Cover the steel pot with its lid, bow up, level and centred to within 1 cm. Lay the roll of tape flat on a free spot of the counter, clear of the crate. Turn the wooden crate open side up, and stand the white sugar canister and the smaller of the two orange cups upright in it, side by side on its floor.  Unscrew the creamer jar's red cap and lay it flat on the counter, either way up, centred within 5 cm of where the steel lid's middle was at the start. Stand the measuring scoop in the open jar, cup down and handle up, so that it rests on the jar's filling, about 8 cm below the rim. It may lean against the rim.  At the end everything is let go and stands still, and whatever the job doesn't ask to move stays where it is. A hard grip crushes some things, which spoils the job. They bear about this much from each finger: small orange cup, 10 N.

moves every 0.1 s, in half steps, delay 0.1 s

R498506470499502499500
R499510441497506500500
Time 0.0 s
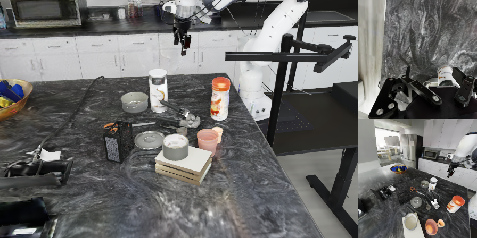C531 R498617590489598519535521409090e622545607

R497516414496508499500
R494516397494510500500
R489514393494510500500
R486512393493512499500
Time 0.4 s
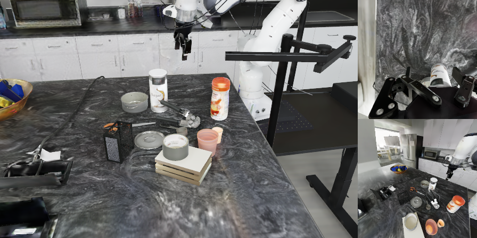C531 R499619580490598518533520408090e619543606

R486512393493512499500
R486512393493512499500
R485512391493512499500
R485512391491512497460
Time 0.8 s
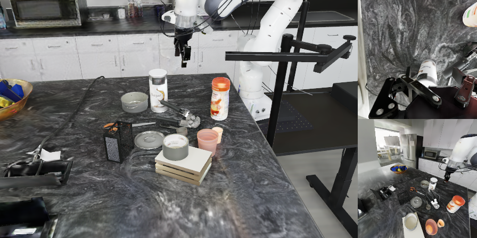C531 R499622565491598516529518406090e613541604

R486512390491514497460
R486512390491514497460
R486512390491512497460
R488512389491512497469
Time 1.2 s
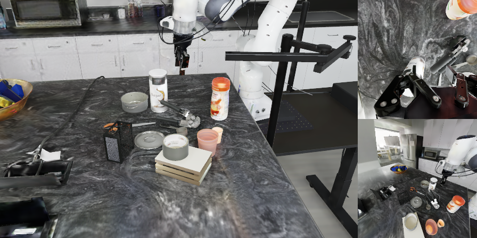C531 R498625551493599514525515404063e606538601

R488514389491512497478
R489514387491512497488
R489514387491514497500
R489514387491514497500
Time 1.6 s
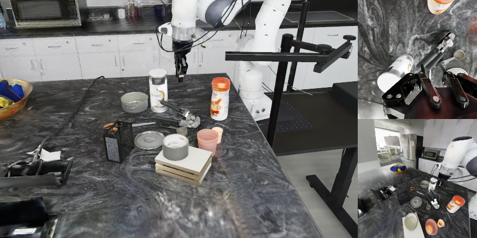C531 R498627536493599511520512403036e598537597

R488514386493514496500
R488514386493512496500
R488514386493512496500
R488514386493512496500
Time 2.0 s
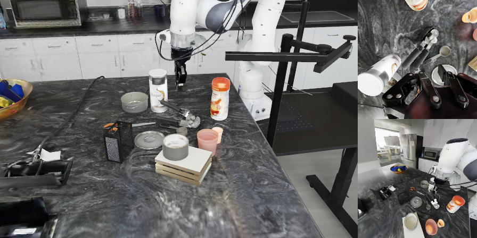C531 R498630521495599509516509402036e589536593

R486514387494512497500
R484514390494512497500
R482514391496512499500
R481516390496512499500
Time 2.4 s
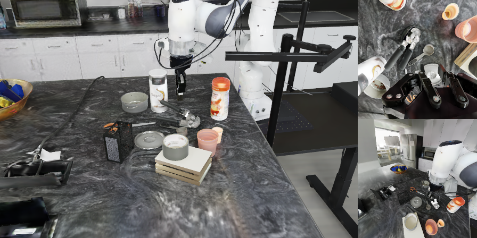C531 R498632506498600505511506401036e579537588

R481516390496512499500
R482516389496512499500
R482516389496512499500
R482514394496510499500
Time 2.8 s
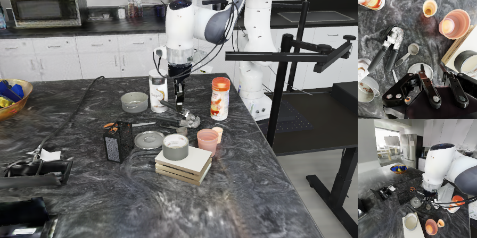C531 R497635492499600503506503400036e568540583

R483510417497508500500
R484508430497508500500
R485506441500508500500
R486504445500508500500
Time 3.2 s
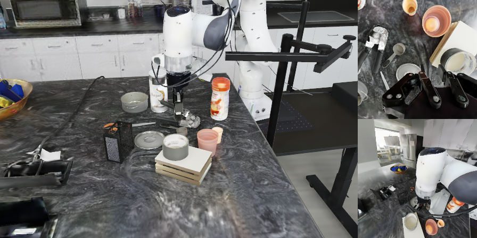C531 R497637480500600501503501400036e560543578

R488502452500508500500
R491502461500506500500
R491500469
R491500475
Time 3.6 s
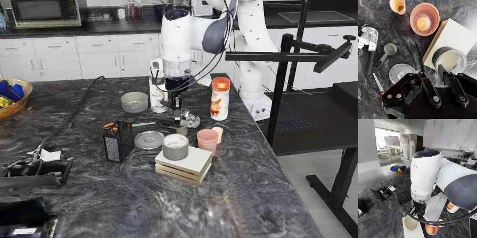C531 R496638473500600499501499400036e556546575

R492498476503506500500
R494498477503506500500
R492498479503506500500
R494498486504504501500
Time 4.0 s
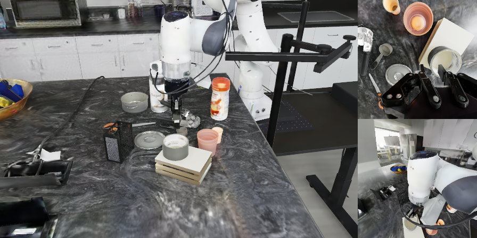C531 R496639470500600498500498400036e554547573

R493498493504504501500
R494496497506504500500
R494496500506502500500
R493494502504502501500
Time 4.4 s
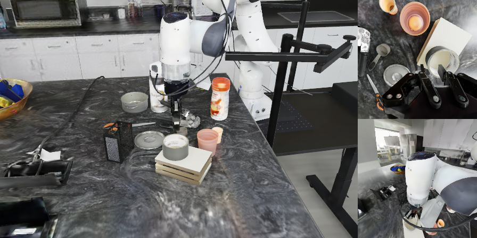C531 R496639468501600498500498400036e553548573

R494496500
R496496502
hold
hold
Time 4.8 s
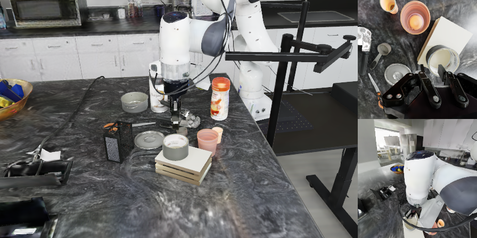C531 R495639469500600499499499400036e552548572

hold
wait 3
R500522500
R500538500
R500550500
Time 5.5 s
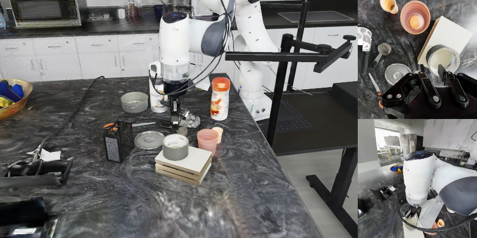C531 R495639469500600500499500400036e552549572

R499552499500502500500
R496548499
R496540499
R496530499
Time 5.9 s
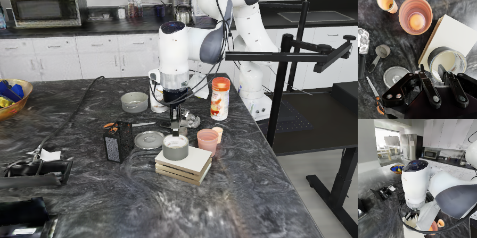C531 R495646469502600502498502400036e549551570

R499524499
R499522499496500504500
R500524500496500504500
R500526500
